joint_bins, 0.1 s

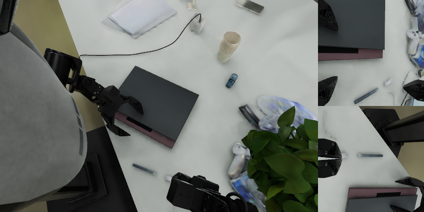R joints -91 -64 129 -106 -5 -22 47, 258 -192 78, -29 43 -86, 67 73 14, 0. L joints 44 22 -18 -132 -16 28 -24, 209 42 24, 48 -58 -66, -77 -64 0, 92. Camera 205 -188 706, 15 37 -92, 93 -37 0

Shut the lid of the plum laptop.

128 128 128 128 128 128 128 0 128 128 128 129 128 127 128 255
